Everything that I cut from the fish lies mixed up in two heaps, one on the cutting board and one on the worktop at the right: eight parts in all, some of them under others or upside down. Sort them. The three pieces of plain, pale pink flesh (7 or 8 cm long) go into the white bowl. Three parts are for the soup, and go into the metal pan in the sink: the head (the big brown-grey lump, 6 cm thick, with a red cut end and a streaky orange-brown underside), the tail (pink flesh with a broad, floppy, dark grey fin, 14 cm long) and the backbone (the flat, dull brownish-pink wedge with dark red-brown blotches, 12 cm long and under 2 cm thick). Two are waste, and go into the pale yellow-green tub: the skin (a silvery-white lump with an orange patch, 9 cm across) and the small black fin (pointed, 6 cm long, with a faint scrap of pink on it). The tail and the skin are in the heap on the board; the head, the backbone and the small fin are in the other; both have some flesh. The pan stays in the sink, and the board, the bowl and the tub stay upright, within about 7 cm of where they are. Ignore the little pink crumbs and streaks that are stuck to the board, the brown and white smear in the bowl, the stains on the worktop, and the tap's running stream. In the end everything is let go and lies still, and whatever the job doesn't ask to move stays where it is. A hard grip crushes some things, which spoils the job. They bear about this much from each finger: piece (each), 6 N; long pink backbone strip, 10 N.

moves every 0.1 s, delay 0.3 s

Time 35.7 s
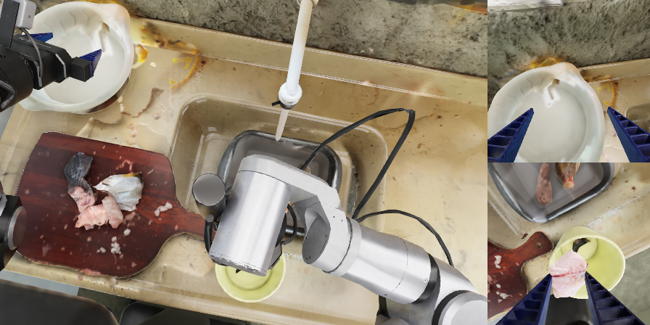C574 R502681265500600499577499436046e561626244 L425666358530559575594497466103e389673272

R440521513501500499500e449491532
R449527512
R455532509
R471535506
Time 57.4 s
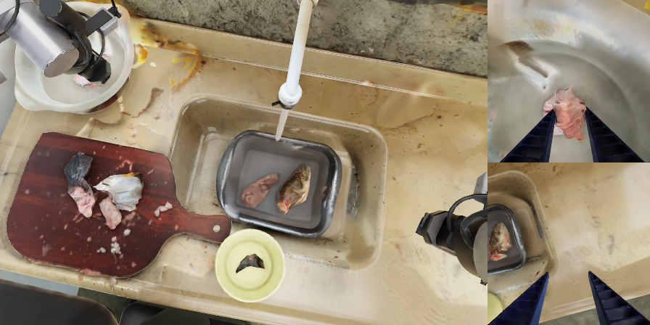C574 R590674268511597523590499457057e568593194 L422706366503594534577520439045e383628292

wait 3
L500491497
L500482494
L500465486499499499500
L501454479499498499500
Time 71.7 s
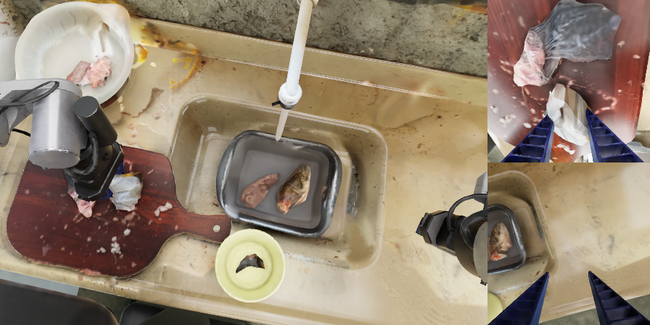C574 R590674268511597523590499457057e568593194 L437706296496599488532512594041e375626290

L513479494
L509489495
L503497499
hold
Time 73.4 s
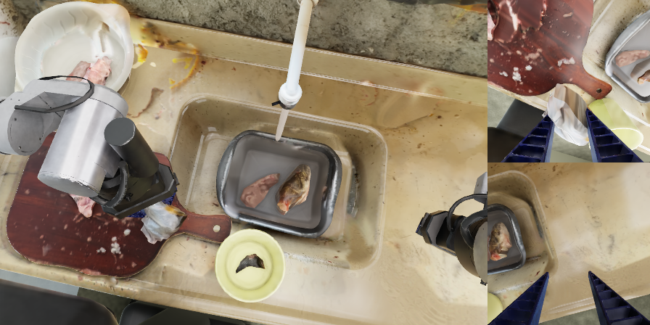C574 R590674268511597523590499457057e568593194 L467679279508599490592496538040e397617294

L529487486506532492490
L529487485506532492490
L529488485507532492490
L530489485507532492490
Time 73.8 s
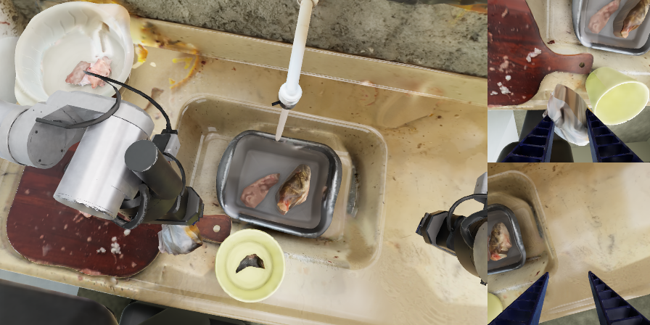C574 R590674268511597523590499457057e568593194 L479674273515598491598484489040e407615293

L531492483508532492490
L532493483508531492490e525493491
L533498482509532493490e526495490
L534504483510531493490
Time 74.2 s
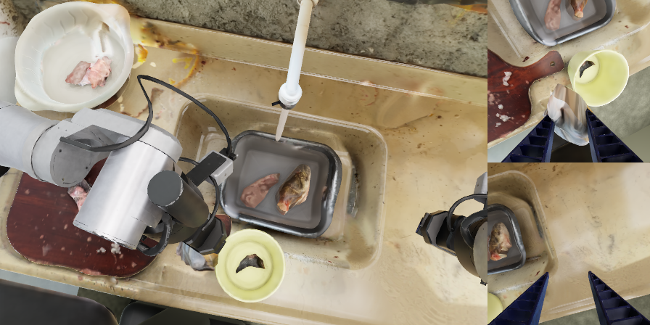C574 R590674268511597523590499457057e568593194 L491669266522597492578477442040e417614291

L530519483510531493490
L526531486510531493490
L517545489510529494490
L510552492510526495490
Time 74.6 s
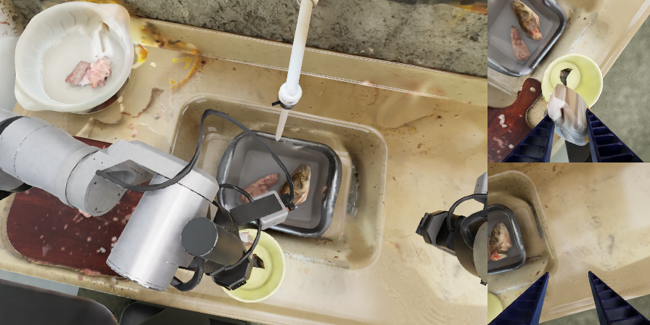C574 R590674268511597523590499457057e568593194 L505670259530595493539481410040e427614287

L503550495505514498490
L500545496500504500490
L499534499
L499526499
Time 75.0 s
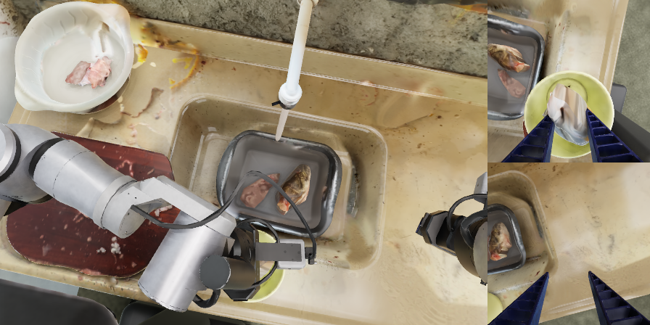C574 R590674268511597523590499457057e568593194 L512688256535593494501494400040e431623286

L501516500
L500509499
L500504499e501494500
Le501493500
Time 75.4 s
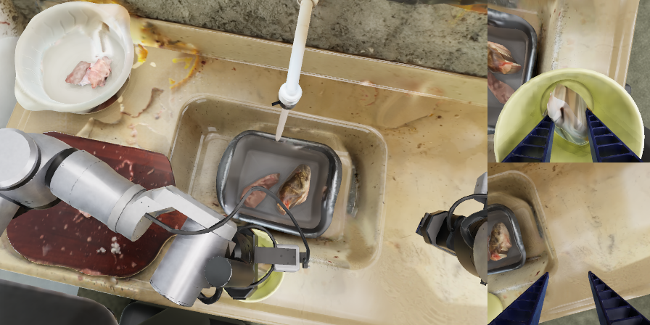C574 R590674268511597523590499457057e568593194 L512701255535593494499494400040e431630285

hold
hold
hold
L500499501500499500514
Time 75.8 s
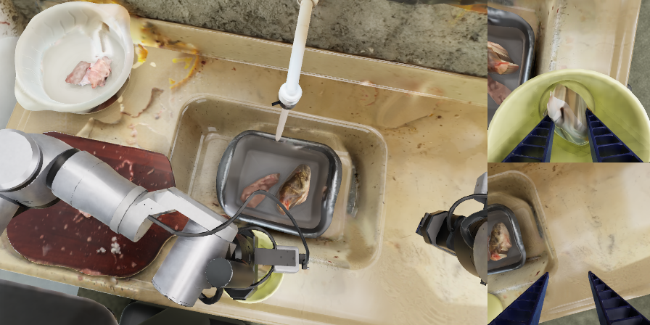C574 R590674268511597523590499457057e568593194 L512703255535593493498493400040e431629285

L500499500500499500513
L500500500500500500510
hold
hold
hold
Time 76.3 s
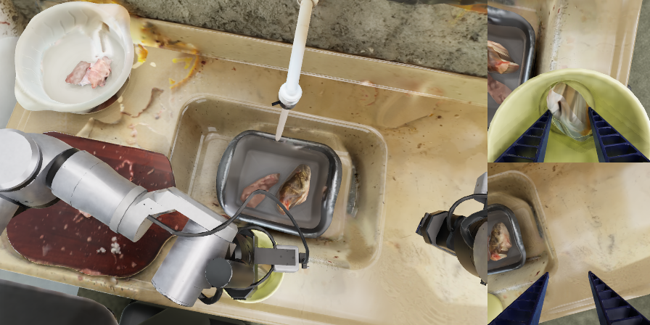C574 R590674268511597523590499457057e568593194 L512703255535593493499493400051e431629285

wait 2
L497491501
L493482501
L487465503500499500500
L480454504499497501500
L472450509496491503500
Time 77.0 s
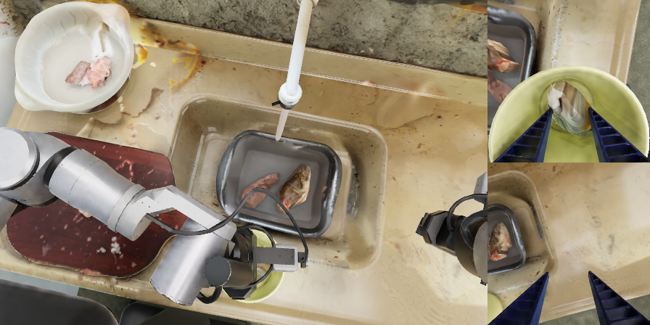C574 R590674268511597523590499457057e568593194 L511701255535594493499493400051e430627286

L464452512494486505500
L456464520493481507500
L450474523492478508500
L445487526491475510500
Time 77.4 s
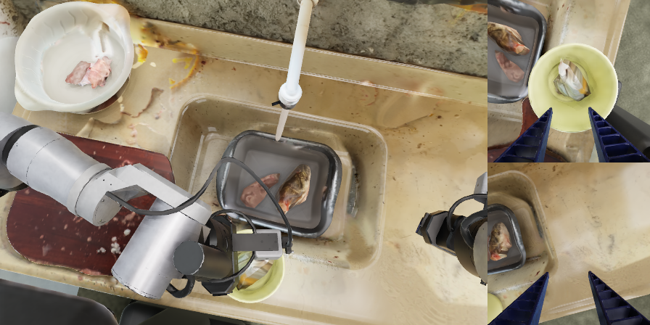C574 R590674268511597523590499457057e568593194 L500683258531595492510488401051e421619289

L444495527491474511500e456504506
L444503527492472512500e457506503
L444507526492471512500
L443511527493472513500
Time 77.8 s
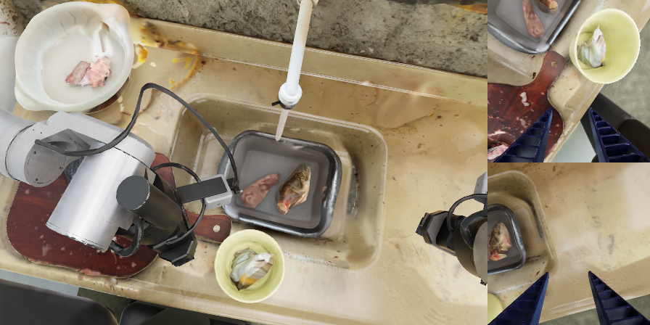C574 R590674268511597523590499457057e568593194 L479674268521597489545480413051e405614293

L444513527494472513500
L445514526495473513500
L444515526496475512500
L449515524497479510500e470493490
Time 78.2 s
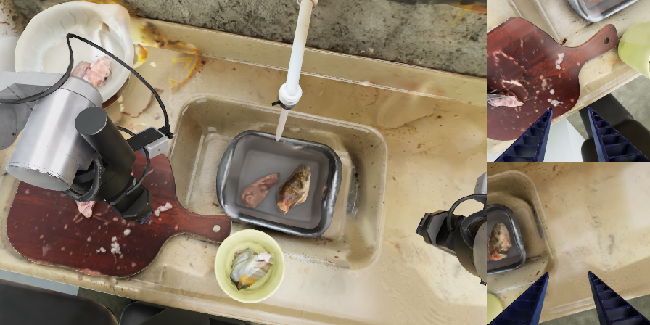C574 R590674268511597523590499457057e568593194 L455677280509598485580484443051e387615293

L453513522498482509500e475492490
L462510519499487507500
L469509515499490506500
L477507510499494504500
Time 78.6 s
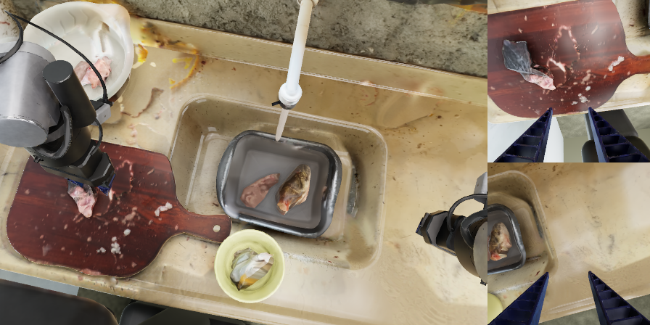C574 R590674268511597523590499457057e568593194 L436682290500598481596495471051e375614290

L483505508500496502500
L491502504e496493497
L497501501e500493499
hold
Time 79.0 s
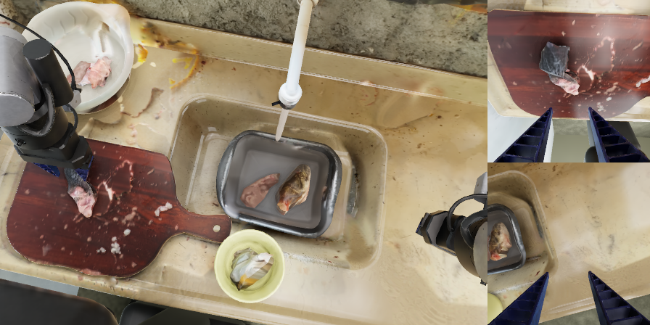C574 R590674268511597523590499457057e568593194 L422686297495598480599503487051e368614287

hold
hold
hold
L502511497501499500540
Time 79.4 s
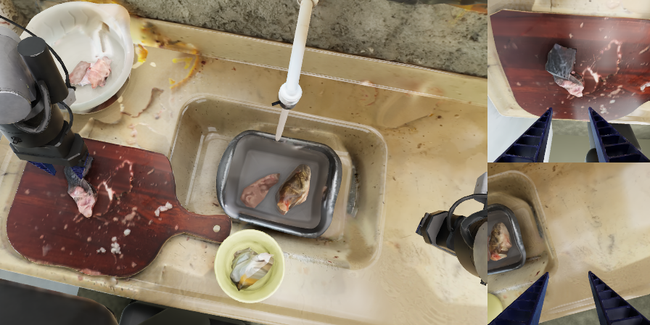C574 R590674268511597523590499457057e568593194 L420686297494598480599503488051e367613286

L504522495501498499540
L503535490501497498535
L503543489502495498516
L500539489501497499506
L499532491
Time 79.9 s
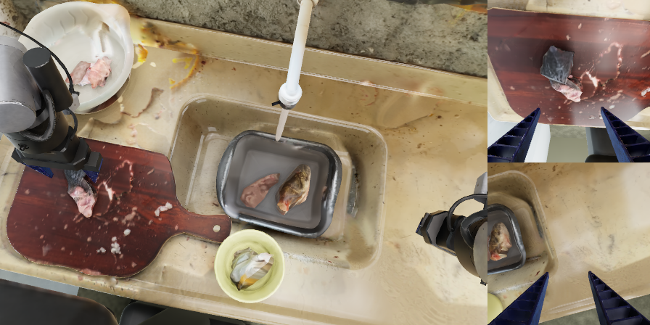C574 R590674268511597523590499457057e568593194 L422692296496598482600502490090e367615286

L500522494
L500514495
L500507498
L500503498
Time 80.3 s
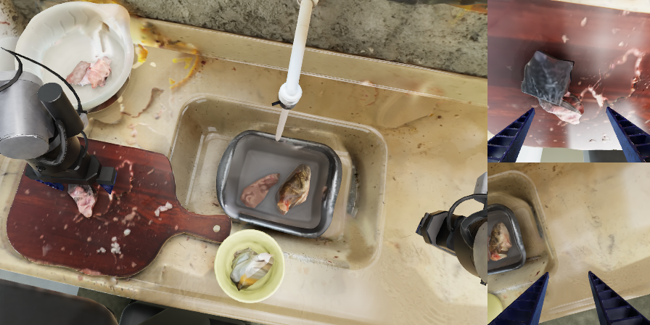C574 R590674268511597523590499457057e568593194 L422707293499599483600500494100e365620286

hold
hold
hold
L500501500500500501460
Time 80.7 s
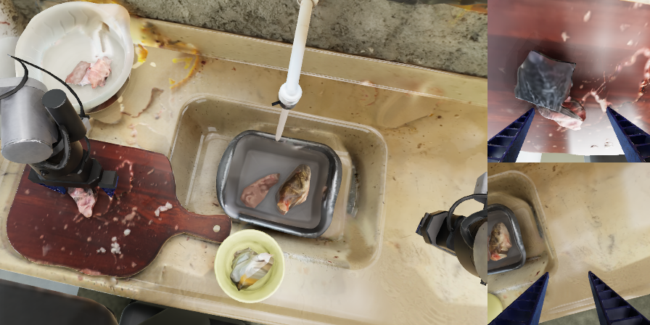C574 R590674268511597523590499457057e568593194 L422709292499599483600500494100e365622286

L500500500500500501460
L499500500500500501460
L499501500500500500460
L499501500500500500460
L499501500500500500460
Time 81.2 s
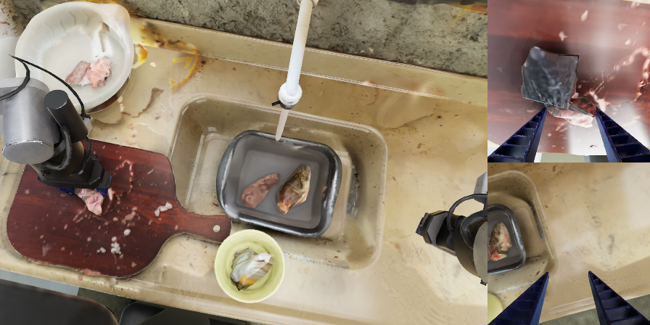C574 R590674268511597523590499457057e568593194 L422709292498599483600501494068e365622286

L499494500
L499487500
L504475501
L508468502
